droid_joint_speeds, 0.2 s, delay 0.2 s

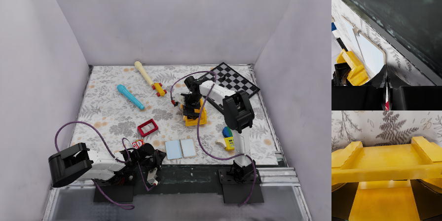R joints 27 124 95 -55 -14 -65, 369 -104 28, -2 25 -97, 100 6 -1, 92. L joints -65 65 4 17 13 102, 111 63 11, 11 -73 -67, -9 66 -74, 0. Camera -195 54 953, 53 0 -85, -1 -100 -1

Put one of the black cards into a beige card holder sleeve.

[0.00, 0.02, 0.01, -0.03, -0.01, 0.04, 0.07, 0.00, 0.00, 0.00, 0.00, 0.00, 0.00, 1.00]
